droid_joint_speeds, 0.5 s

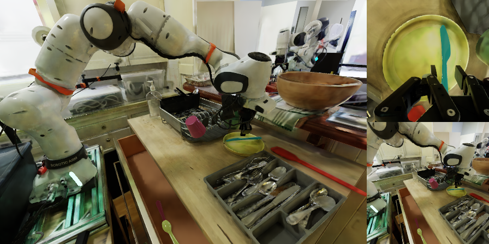R joints -13 41 -15 -85 35 127 -6, 701 -244 83, 22 24 -95, 59 74 33, 32. Camera 184 -640 437, 42 79 -44, 87 -49 -6

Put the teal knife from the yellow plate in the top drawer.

[-0.01, 0.19, -0.01, 0.28, 0.01, -0.09, 0.07, 0.63]
